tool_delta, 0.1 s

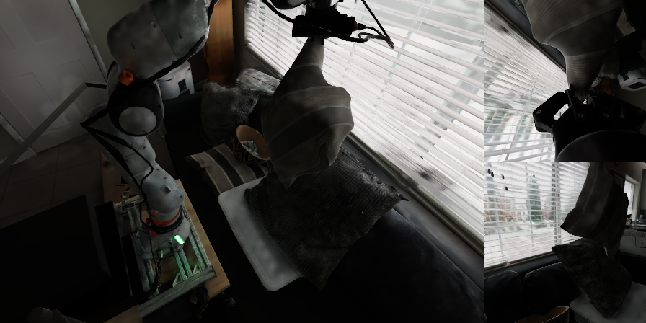R 229 255 742, 24 79 56, -95 9 28, 25. Camera 1257, 0 73 68, 100 0 0

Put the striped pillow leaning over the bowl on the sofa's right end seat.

R516479465505499495475
